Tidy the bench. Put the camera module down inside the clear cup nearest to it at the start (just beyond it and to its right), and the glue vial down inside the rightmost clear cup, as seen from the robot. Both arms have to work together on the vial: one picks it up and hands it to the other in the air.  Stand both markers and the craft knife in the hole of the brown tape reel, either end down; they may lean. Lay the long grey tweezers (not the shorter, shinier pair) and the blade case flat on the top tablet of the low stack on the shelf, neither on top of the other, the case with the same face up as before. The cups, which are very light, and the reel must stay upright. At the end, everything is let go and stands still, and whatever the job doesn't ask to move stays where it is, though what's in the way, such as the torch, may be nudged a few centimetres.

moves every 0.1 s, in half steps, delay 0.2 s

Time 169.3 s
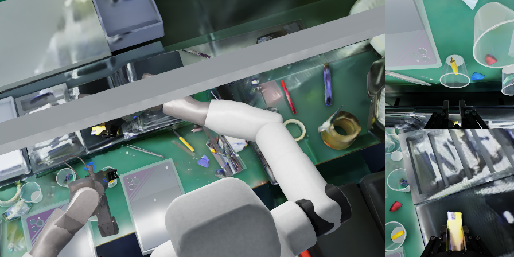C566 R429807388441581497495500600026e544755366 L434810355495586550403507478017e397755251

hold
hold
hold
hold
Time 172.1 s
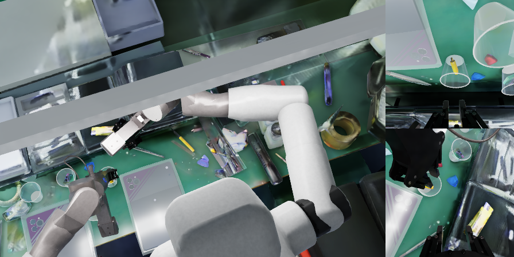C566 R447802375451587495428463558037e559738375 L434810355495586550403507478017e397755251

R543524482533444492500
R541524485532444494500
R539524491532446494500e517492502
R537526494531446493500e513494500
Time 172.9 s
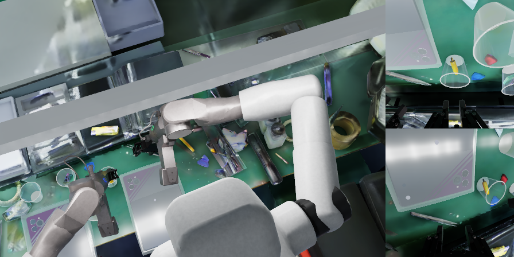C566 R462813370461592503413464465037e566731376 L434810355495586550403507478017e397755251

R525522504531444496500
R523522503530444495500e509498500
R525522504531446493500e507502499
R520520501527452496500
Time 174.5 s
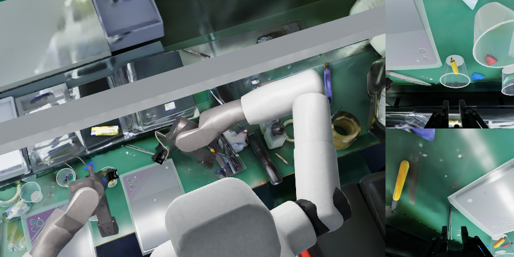C566 R469826375461591514467500406020e565729377 L434810355495586550403507478017e397755251

R498520499
R499508497
R499504497
hold
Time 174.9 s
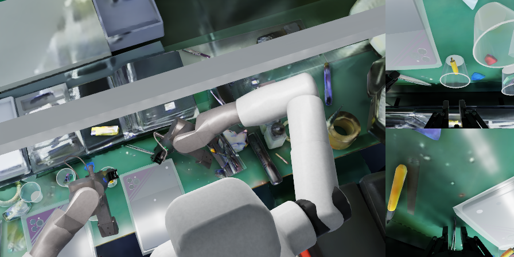C566 R468831377461591514467500406020e563731376 L434810355495586550403507478017e397755251

hold
hold
R499502497498498499480
R498500499498498499480
R501500503500500500491
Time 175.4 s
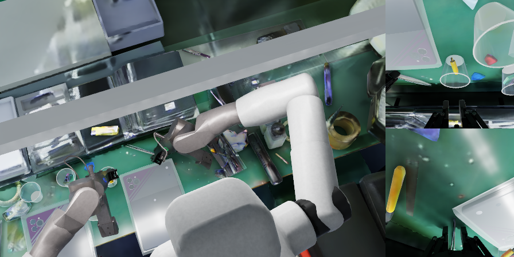C566 R468831376461591513468500405009e563732376 L434810355495586550403507478017e397755251

hold
hold
hold
hold
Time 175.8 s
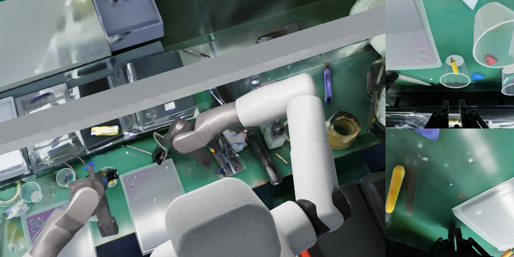C566 R468831376461591513468500405002e563731376 L434810355495586550403507478017e397755251

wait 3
R501494498
R501488498
R501474480
R502460465
R498438434
R497422415500500504498
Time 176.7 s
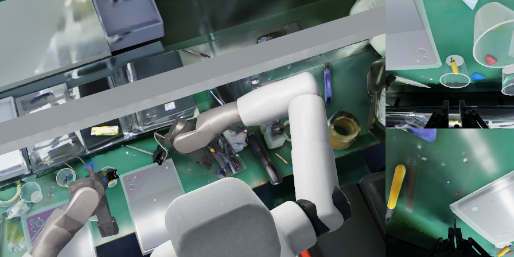C566 R469827373462591513467500405002e564729377 L434810355495586550403507478017e397755251

R465406441499498506498
R440398480499500506498
R416410535504504505498
R411434567504506502498e439486495
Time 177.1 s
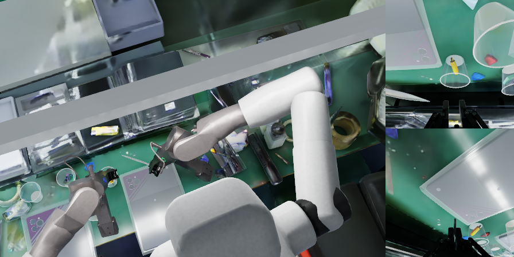C566 R464809362460591512466498406002e561725377 L434810355495586550403507478017e397755251

R409458588503512499498e432500492
R412474592501514498498
R417492594499516497498
R420502603501518498498
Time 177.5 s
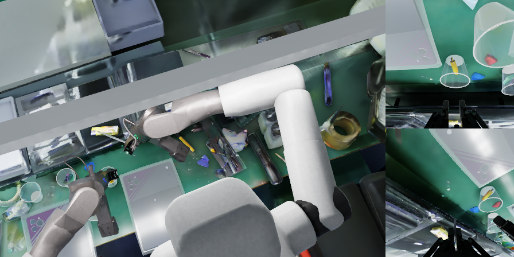C566 R446800378462591517461500408002e548722375 L434810355495586550403507478017e397755251

R430520599498520499498
R440534593498522499498
R467540559498514499498
R484540523498506499498
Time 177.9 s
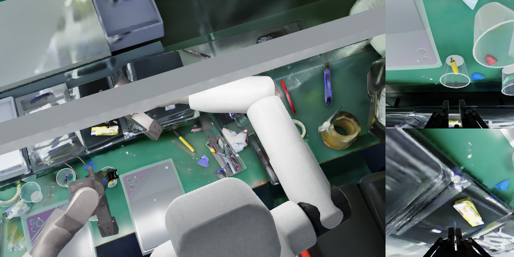C566 R432802400465591521448500414002e532724369 L434810355495586550403507478017e397755251

R496528507
R499516497
R499506497
R499504497
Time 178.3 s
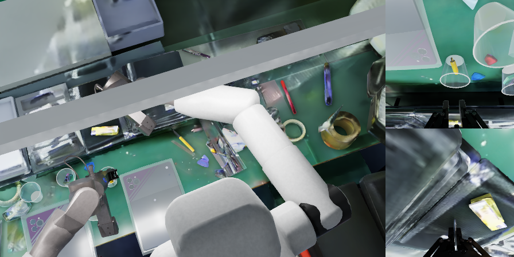C566 R430808403466592522446500416002e525728365 L434810355495586550403507478017e397755251

R497502496
R497502496
R497502496
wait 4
R500500500500500500514
R500500500500500500513
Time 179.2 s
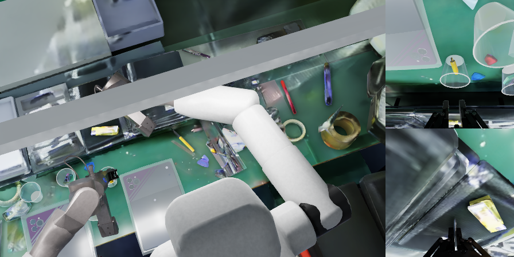C566 R430808403466592522446500416002e525728365 L434810355495586550403507478017e397755251

R500500500500500500509
hold
hold
hold
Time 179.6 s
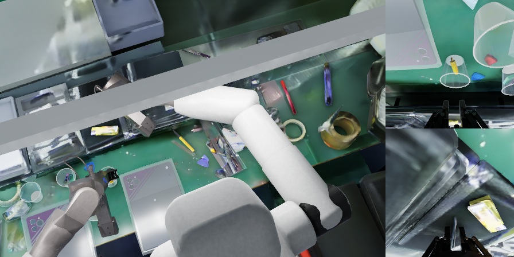C566 R430808403466592522446500416014e525728365 L434810355495586550403507478017e397755251

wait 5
R500494500
R500490500
R504474493497506505500
R509464487494512508500
R518460466484526514500
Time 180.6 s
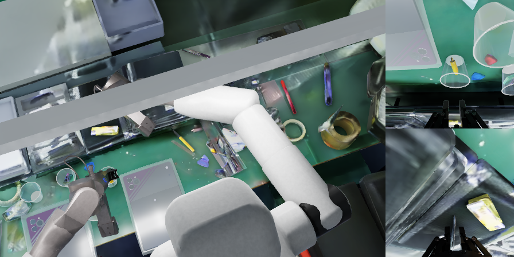C566 R430806402466591522444499417014e528728367 L434810355495586550403507478017e397755251

R522460448478536520500
R530470437473542522500
R537478433469546525500
R540486435471546525500
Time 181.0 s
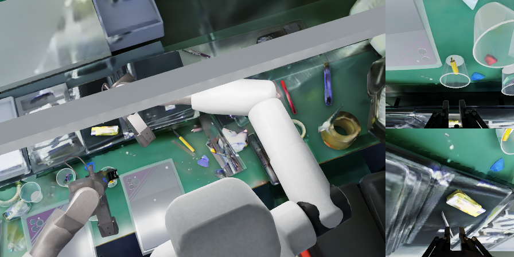C566 R434798393459589518426479436014e540729372 L434810355495586550403507478017e397755251

R543494439471546525500
R544500442469546525500
R548506446470546523500
R551512454470548523500
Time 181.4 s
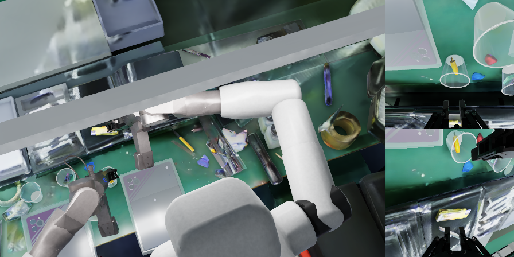C566 R442796381448584517416453473014e557737375 L434810355495586550403507478017e397755251

R552516457467548524500
R553522467467548524500
R557526473469548525500
R559530481470548523500
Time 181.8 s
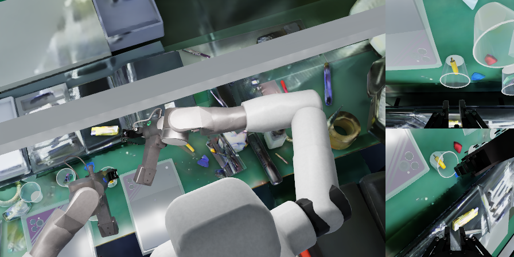C566 R452798374440578520424437516014e572747371 L434810355495586550403507478017e397755251

R562534485468548522500
R562534494468550522500e573560441
R564538499468550522500e571560433
R562540503467550524500
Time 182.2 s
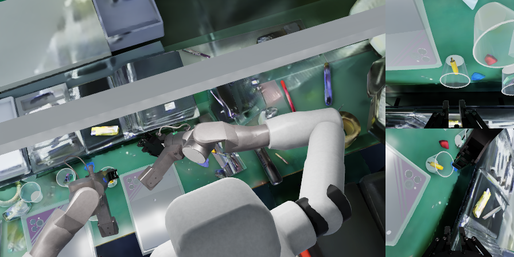C566 R464803373435571527449433554014e586757363 L434810355495586550403507478017e397755251

R563542505468550522500
R561540509469552520500
R558538510468552522500
R555536511468550522500
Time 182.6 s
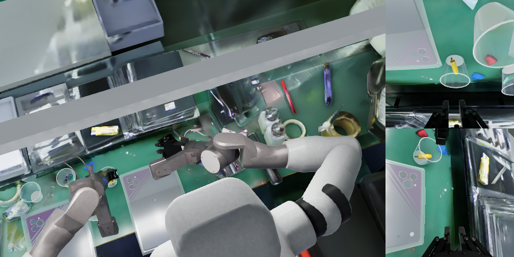C566 R475810375435567536486443581014e598768348 L434810355495586550403507478017e397755251

R555536511468550522500
R550532512470552523500
R548530511470554523500
R545526510469554525500
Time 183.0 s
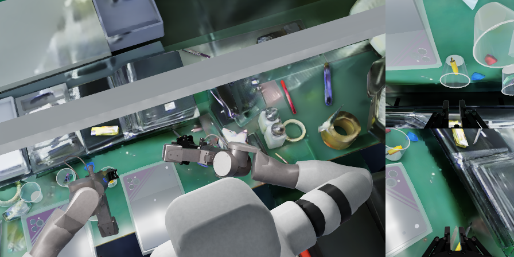C566 R486816379439565546527463589014e603776329 L434810355495586550403507478017e397755251

R543524509469552525500
R537520508474544520500
R529516509477538518500
R520510506484530514500
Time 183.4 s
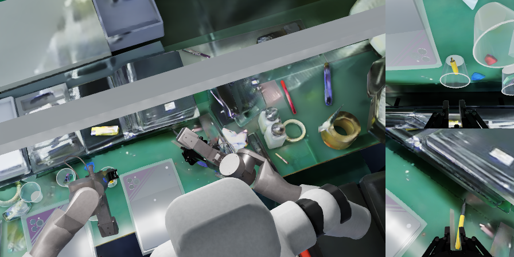C566 R494821381446566553562488578014e600783310 L434810355495586550403507478017e397755251

R515508506488522510500
R507504504495512506500
R504500505
hold
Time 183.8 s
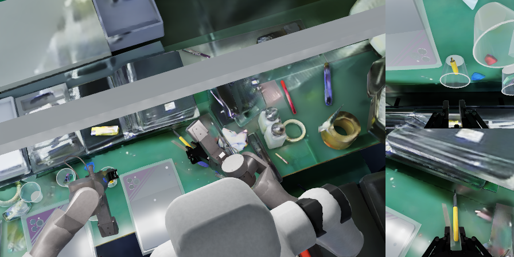C566 R497823382450567555574500567014e596786301 L434810355495586550403507478017e397755251

R503498504
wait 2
R500500504500500500509
R498502504500500500509
R494508508500500500506
R492514512
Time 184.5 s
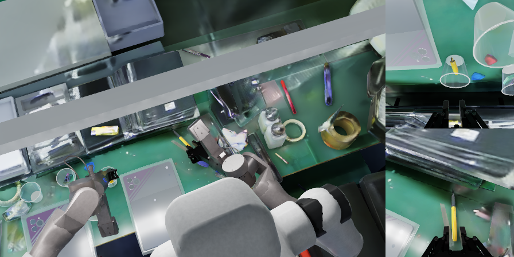C566 R497823382450567556574500567021e596786301 L434810355495586550403507478017e397755251

R489520512
R489524512
R491524509
R495522506
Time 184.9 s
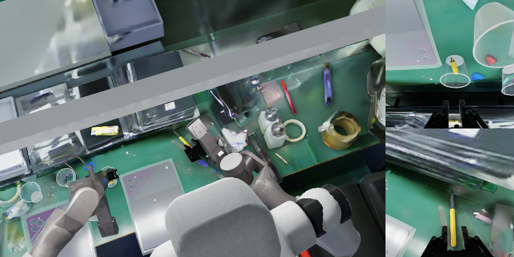C566 R496827385450566556575500567022e594787302 L434810355495586550403507478017e397755251

R496514503
R497510501
R496504498
hold
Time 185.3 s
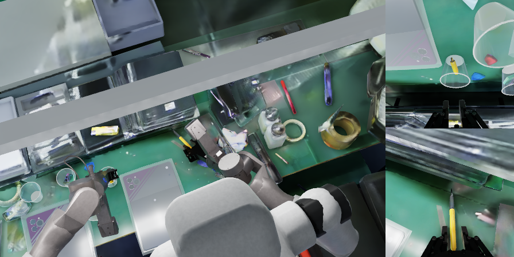C566 R496830386450566556575500567022e594787303 L434810355495586550403507478017e397755251

hold
hold
hold
R498500499501500498478
R500500500501500498478
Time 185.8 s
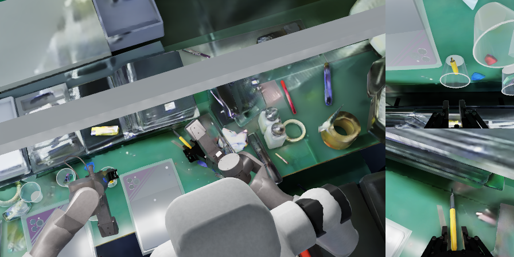C566 R495830385450567556574500567022e594787303 L434810355495586550403507478017e397755251

R499500502500500500489
R501498503500500500493
R502500501500500500493
R502500501500500500493
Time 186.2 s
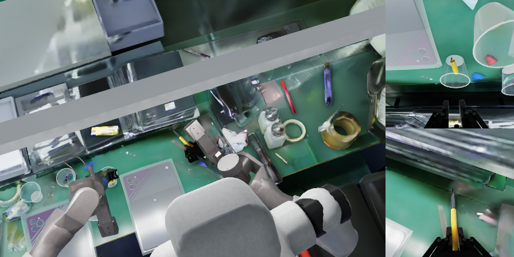C566 R495830386450567556574500567008e594787303 L434810355495586550403507478017e397755251

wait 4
R500494500
R500488500
R521474495496490498493
R541464490494480499493
R581462488496466495493
R606468478493452492493
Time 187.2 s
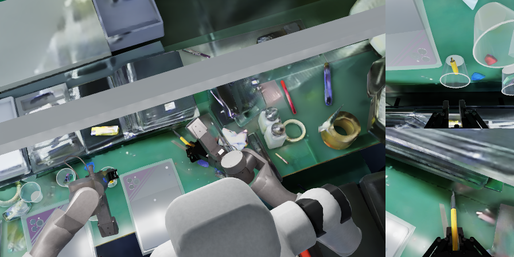C566 R498825384446568549569503572008e602781306 L434810355495586550403507478017e397755251

R623470480498450486493
R626470482504452484493
R626474478506452480493
R626474478508454477493
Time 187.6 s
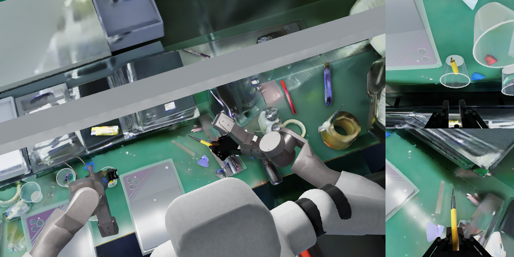C566 R520817379435572526539502592008e624760312 L434810355495586550403507478017e397755251

R627472480513458475493
R628470488517462475493
R625466493520468474493
R625462497523470474493
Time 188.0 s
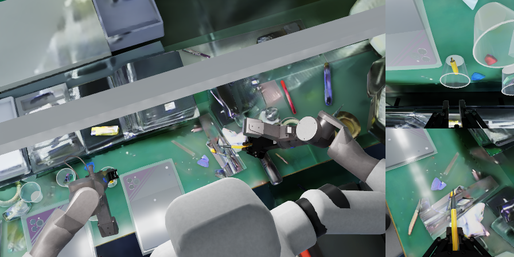C566 R544810375441580512504489599008e634740306 L434810355495586550403507478017e397755251

R623458503525472473493
R622458509525474473493
R621458513526478471493
R625458520529482470493
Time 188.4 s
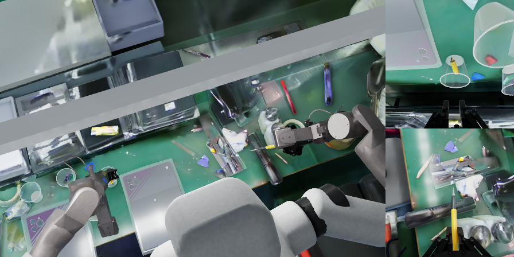C566 R569801374454588514477473594008e634737293 L434810355495586550403507478017e397755251

R623460523528484467493
R626462527528486467493
R623464532526488466493e494484472
R625468538524492463493e497482480
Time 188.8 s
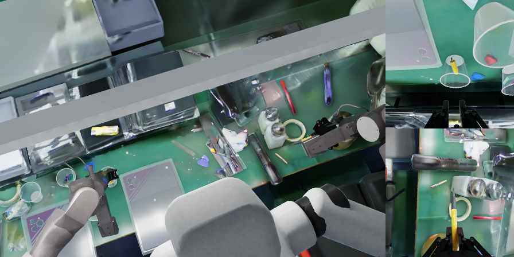C566 R594793379473592528455463581008e632736284 L434810355495586550403507478017e397755251

R621476540520494461493
R619480544520498461493
R606486544517502464493
R591492543513504466493
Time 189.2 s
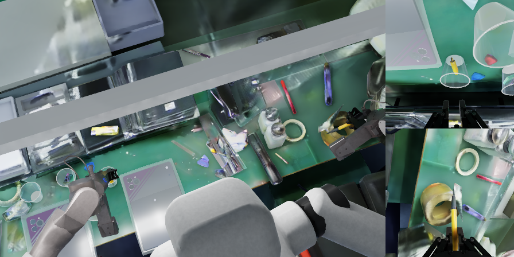C566 R619788388498591542440465572008e631735281 L434810355495586550403507478017e397755251

R558498532507502474493
R532504521504502484493e501516516
R514504512501502494493e498518508
R503502504
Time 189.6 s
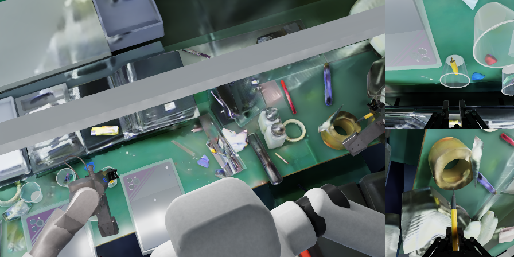C566 R633787394517586547436474572008e632736283 L434810355495586550403507478017e397755251

hold
hold
hold
R498506499
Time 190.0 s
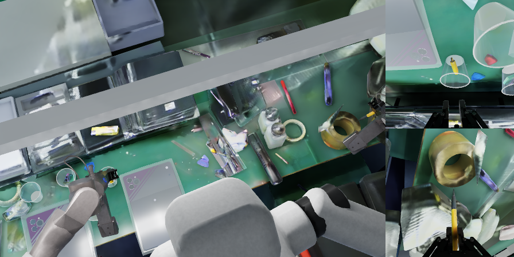C566 R634787395517586547436474572008e632737284 L434810355495586550403507478017e397755251

R496514500
R491528500
R485540499
R478556500
R473564500
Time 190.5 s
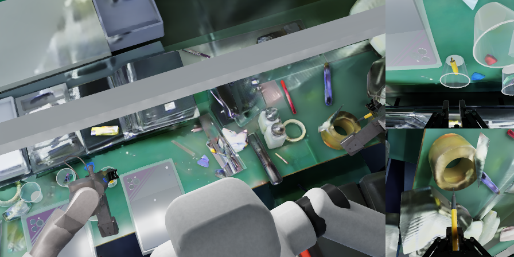C566 R632792395518586547436474572008e632738284 L434810355495586550403507478017e397755251

R470566498e492526498
R470564500e493528501
R477546501
R485528499
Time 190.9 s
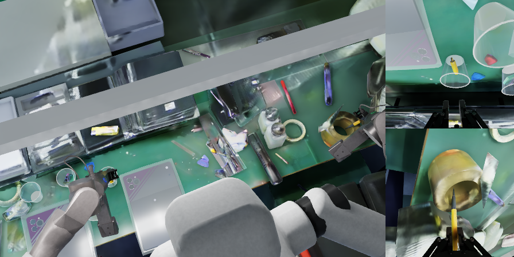C566 R627805395518586547436474572008e631741285 L434810355495586550403507478017e397755251

R493516501
R495510502
R498504504
hold
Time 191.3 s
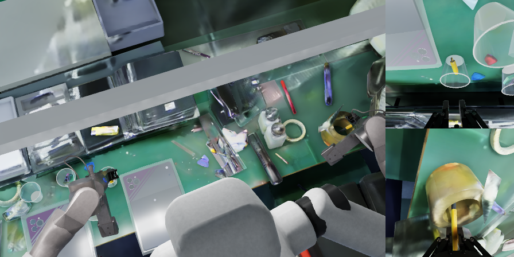C566 R625810394517587547436474572008e630743285 L434810355495586550403507478017e397755251

hold
hold
hold
R500500500502500501514
R500500500502500501513
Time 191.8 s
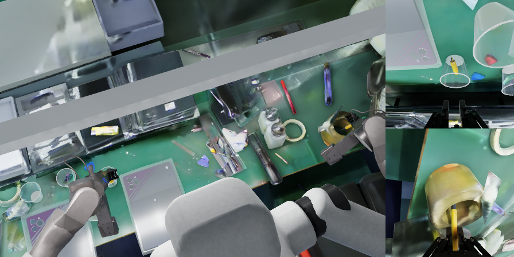C566 R625810395517587547436474572008e630743285 L434810355495586550403507478017e397755251

R501502498500500500510
hold
hold
hold
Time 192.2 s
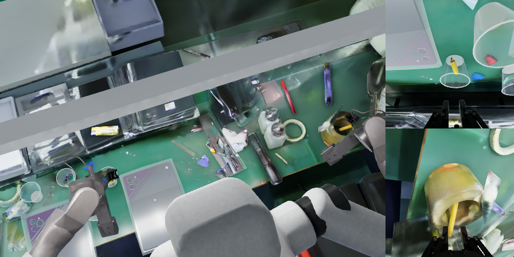C566 R625810395517586547436473572020e630743285 L434810355495586550403507478017e397755251

hold
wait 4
R499494497500500500515
R498488495500500500515
R495468502498494499510
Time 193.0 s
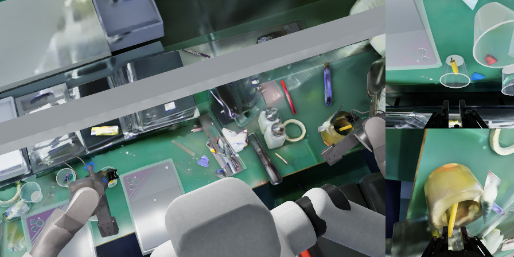C566 R625809395517586548436473572025e631743285 L434810355495586550403507478017e397755251

R491452509495488497500
R492456554490470493500
R493470591483454489500
R496498608481450488500
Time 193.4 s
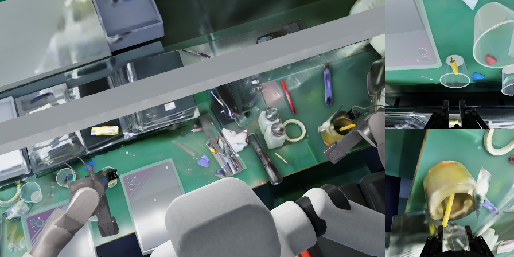C566 R623803398513588545427478565034e632740292 L434810355495586550403507478017e397755251

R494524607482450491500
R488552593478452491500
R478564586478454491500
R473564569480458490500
